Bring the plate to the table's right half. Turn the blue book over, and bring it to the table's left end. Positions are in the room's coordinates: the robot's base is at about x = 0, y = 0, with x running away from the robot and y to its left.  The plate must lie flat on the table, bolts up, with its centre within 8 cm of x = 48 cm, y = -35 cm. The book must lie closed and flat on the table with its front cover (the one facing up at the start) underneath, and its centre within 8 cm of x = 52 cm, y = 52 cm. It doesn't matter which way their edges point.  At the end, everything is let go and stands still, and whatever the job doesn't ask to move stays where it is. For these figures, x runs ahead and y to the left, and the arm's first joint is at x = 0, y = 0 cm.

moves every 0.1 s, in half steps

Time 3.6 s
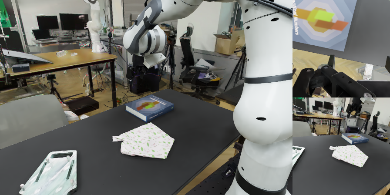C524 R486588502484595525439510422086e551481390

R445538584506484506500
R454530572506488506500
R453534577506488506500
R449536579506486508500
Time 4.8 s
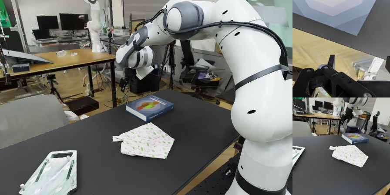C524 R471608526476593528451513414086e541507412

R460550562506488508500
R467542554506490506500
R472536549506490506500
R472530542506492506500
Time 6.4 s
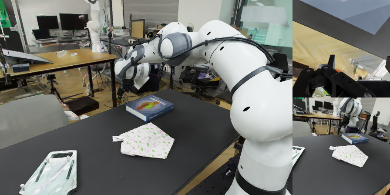C524 R464623537471591529456515411086e538528420

R496494505
R497496504
hold
hold
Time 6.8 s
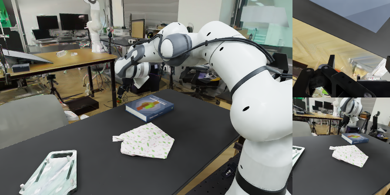C524 R464622537470591529458515410086e539529421

hold
hold
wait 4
R501510497
R502524495
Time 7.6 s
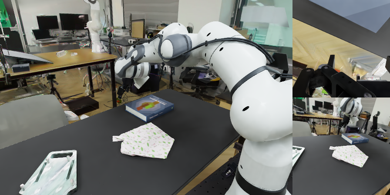C524 R464623537470591528458514410086e539530421

R503552489499502498500
R505576488
R503564492
R505566497
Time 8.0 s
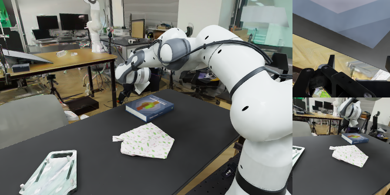C524 R465633535471592526458512410086e538533421

R507568501504502500500
R514556506
R522544511506502499500
R532524517507504501500
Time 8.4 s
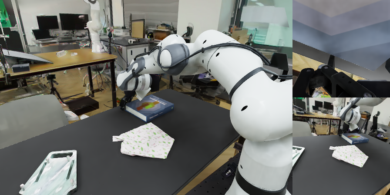C524 R467642534472592526457512410086e539537422

R539508522507504501500
R547498525505508502500
R553496524505512502500
R561498522505514502500
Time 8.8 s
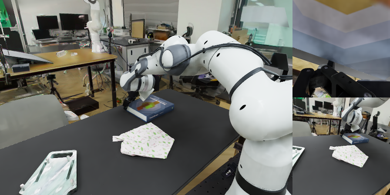C524 R472642537471592528454512412087e541538423

R578498524504516500500
R603498523504516495500
R623498519503516492500
R637498507498514488500
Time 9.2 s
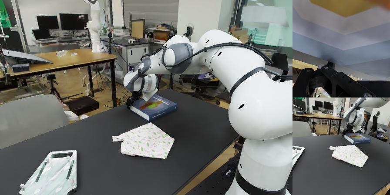C524 R478642540471591530449512415087e543537424

R646500493496512484500
R649504478492508481500
R649504464487504480500
R647504452483502480500
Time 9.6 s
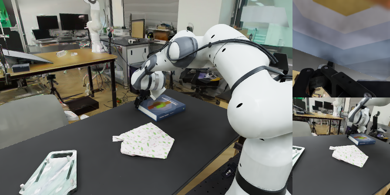C524 R492642541476593528447512416087e548531425

R646506443479500477500
R646506434474498477500
R645508428474496476500
R645508423472496476500
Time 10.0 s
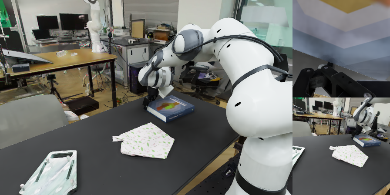C524 R504643536480596520449507414087e552526425

R644510422474494476500
R643510420475494475500
R643510415475496475500
R642510414479496473500
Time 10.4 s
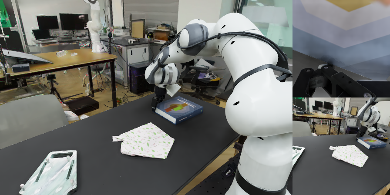C524 R519644529487599508452501412087e556521425

R644510413482496474500
R645508410487496475500
R620506423489498479500
R619502421490496481500
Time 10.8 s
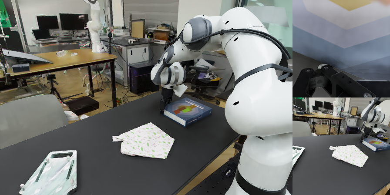C524 R531645522493600503455499411087e559516424

R621500420493496483500
R630498416494494485500
R637496412495494487500
R640496410496496488500
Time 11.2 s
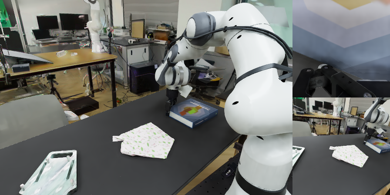C524 R538646518495600501457498410087e561513422

R500500500500500500500
R500500500
hold
hold
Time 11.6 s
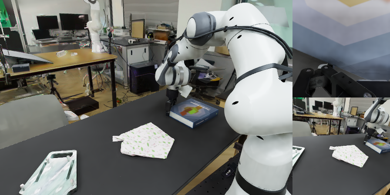C524 R537646518494600501458498409086e561513422

hold
R504502500
hold
hold
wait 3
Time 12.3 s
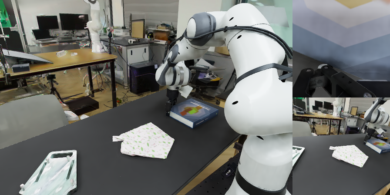C524 R538646518494600501457498410086e561513423

hold
hold
R504498498500500496500
R507498496
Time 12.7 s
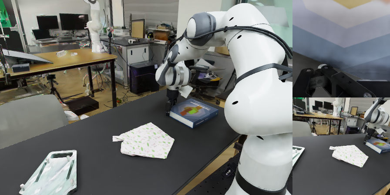C524 R538646518494600500457498410086e561513423

R520496491500500491500
R532496488499500489500
R551496480498500488500
R567496473498500488500
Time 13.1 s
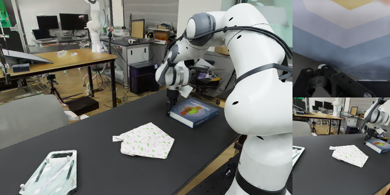C524 R538646518495600501456498410087e561513422

R590496464498500488500
R610496455498500488500
R627496449499500489500
R636498444500498491500
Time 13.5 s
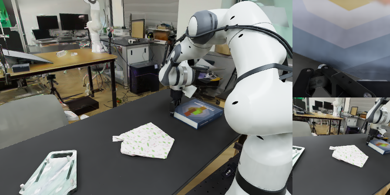C524 R546646516497600500455499411087e563510422

R637496439498494492500
R637496434499492494500
R633496430499492494500
R629498427499492494500
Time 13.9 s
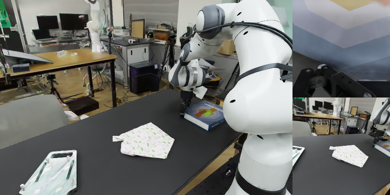C524 R560646512498600499454499411087e569507421

R500500500500500500500
R500500500
R491500505
R495500503
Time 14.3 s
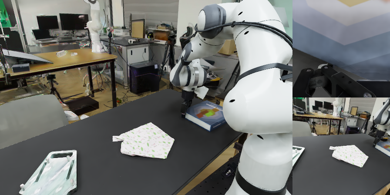C524 R561646512498600499454498411086e569507421

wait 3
R499500498
R503500496501500497500
R509498491
R518498486500500496500
R533498476
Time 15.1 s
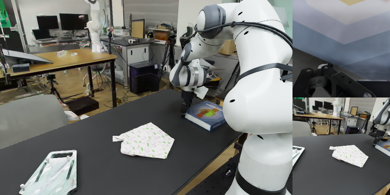C524 R561646512498600499454498411086e569507421

R546496467501498493500
R560494459502496495500
R578494447502494495500
R600494436500494496500
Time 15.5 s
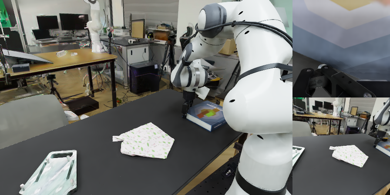C524 R562646511498600500454499411087e570506420

R616496428500492496500
R621494425500492496500
R617496422498492496500
R609494424500490496500
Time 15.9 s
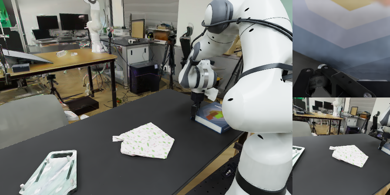C524 R575646505499600500456499410087e575502418

R600494424500490496500
R593494424500488496500
R590496423501488497500
R500500500500500500500
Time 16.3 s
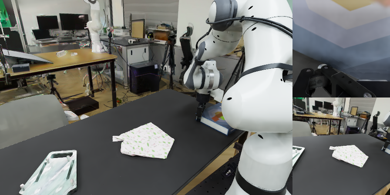C524 R581646502499600500458499409087e577501417

R500500500
R494500506
R495500503
hold
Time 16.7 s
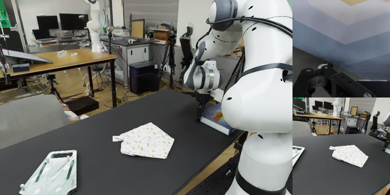C524 R580646502499600500457499410086e578501417

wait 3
R504498498
R504496498
R508492494
R512488489501500497500
R525488482
R535486477
R548486468501496497500
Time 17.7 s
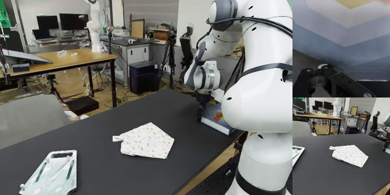C524 R581646502499600499456499410087e578501417

R563484460501494497500
R575484454501490497500
R588486444501488497500
R590486434501486497500
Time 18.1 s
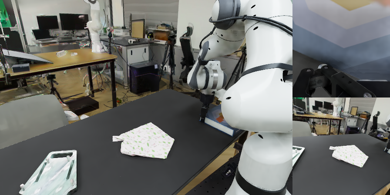C524 R585646500499600499458499409087e580499416

R587488429502486499500
R568488439502488499500
R558486438502490499500
R549486438501490497500
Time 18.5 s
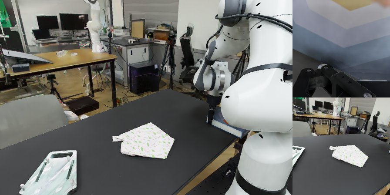C524 R593646494499600499462499407087e584497414

R544488438501492497500
R540488443501494497500
R538490444
R539490445
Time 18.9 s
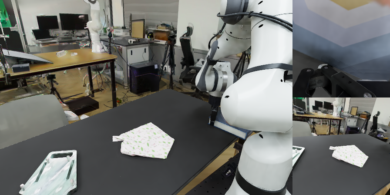C524 R595645491500600499464499407086e584495412

R539490445
R539490445
R536490449
R536490449
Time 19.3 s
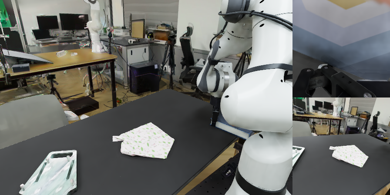C524 R596645488500600499464499407087e585494411

R536492449
R535492454
R534492457
R531492461
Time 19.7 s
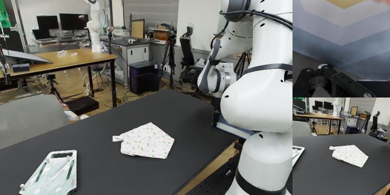C524 R597645487500600499464499407086e585494411

R530492464
R530492464
R530492464
R530492464
R530492464
R524492469
R516492475
R502482487
R487472498
R476440506
R465410514
R451384510502496499500
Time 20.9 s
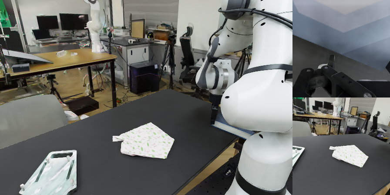C524 R593640489500600499465499406086e583491409

R442370501
R430386487502494499495
R423410475501494497495
R423434466499494498500
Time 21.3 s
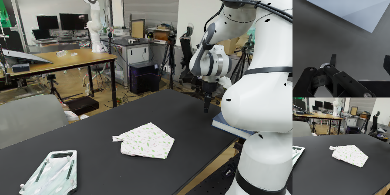C524 R582624492500600500467500406081e579484401

R420454463499494498500
R418464464499494498500
R416466465501494497500
R438472469
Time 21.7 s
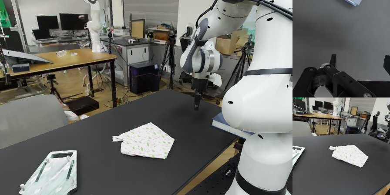C524 R568620489500600499470499405081e575481398

R439470471502494499493
R437468470502494499493
R428466470502494499494
R442470472
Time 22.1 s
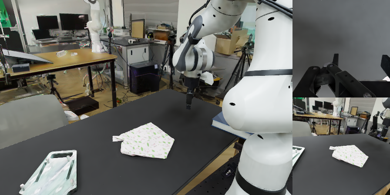C524 R557618488499600500472499404074e572480396

R438470469501494497500
R436470468501494497500
R427468469501494497500
R445472473
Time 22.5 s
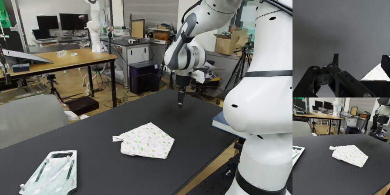C524 R547615486499600499475499403074e569479394

R441476470501494497492
R438478469501494497492
R428480466502494499494
R444482471
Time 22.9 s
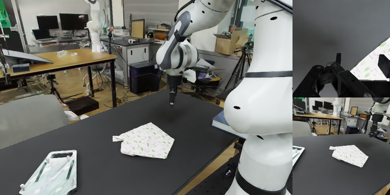C524 R536614483499600499477499403066e566479392

R443484469
R440484468501496497500
R428486463
R443486469
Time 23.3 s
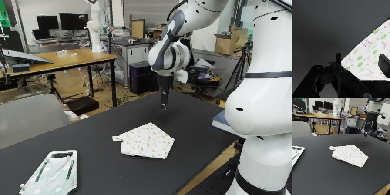C524 R523613478499600499479499402067e563478391

R441486470502496499492
R439488471502496499492
R430488469502496499493
R444490475
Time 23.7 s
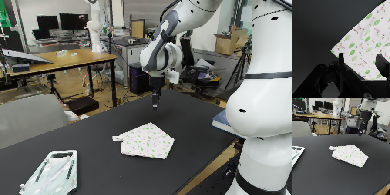C524 R512613474499600499480499402058e560478390

R439490474501496497500
R435494476501496497500
R425496474501494497500
R440498480
